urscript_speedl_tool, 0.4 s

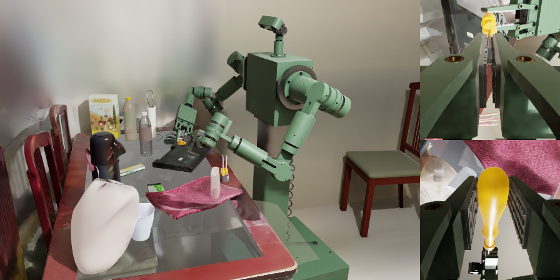R -143 683 1848, -13 52 -84, 89 43 13, 24. L -90 623 1673, -24 35 91, 35 -84 41, 3. Camera 878, 0 34 94, 100 0 0

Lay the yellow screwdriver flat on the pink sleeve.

speedl(in_tool([0.000, 0.000, 0.000, 0.00, 0.00, 0.00]), a=5) # right
rq_move(255) # right
speedl(in_tool([0.000, -0.001, 0.010, 0.00, 0.00, 0.00]), a=5) # left
rq_move(255) # left
